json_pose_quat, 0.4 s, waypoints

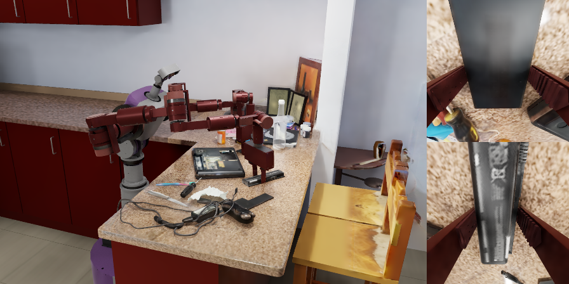R 631 -95 17, 5 6 -100, 78 -62 0, 51. L 497 230 13, 1 0 -100, -50 -87 0, 80. Camera 983 -1678 778, -32 88 -34, 94 34 0
{"right": {"position": [0.631, -0.095, 0.017], "rotation": [0.017, -0.899, -0.436, -0.037], "gripper": 0.051}, "left": {"position": [0.497, 0.230, 0.013], "rotation": [0.001, -0.966, 0.257, -0.003], "gripper": 0.080}}

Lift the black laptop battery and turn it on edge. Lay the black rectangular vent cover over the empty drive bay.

{"right": {"position": [0.631, -0.098, 0.066], "gripper": 0.010}, "left": {"position": [0.497, 0.232, 0.063], "rotation": [0.000, -0.966, 0.257, -0.004], "gripper": 0.038}}
